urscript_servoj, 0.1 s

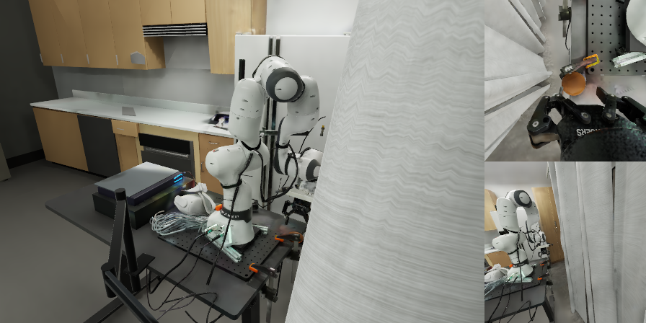R joints -24 14 67 -164 -46 144 -3, 175 178 24, -6 -34 -94, -100 -1 6, 81. Camera 557 -842 750, -50 78 -37, 84 54 0
servoj([-0.4273, 0.2425, 1.1697, -2.8594, -0.7999, 2.5180, -0.0592])
rq_move(19)

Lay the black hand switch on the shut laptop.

servoj([-0.8204, 0.0938, 1.6215, -2.9183, -0.6047, 2.5485, -0.1836])
rq_move(21)
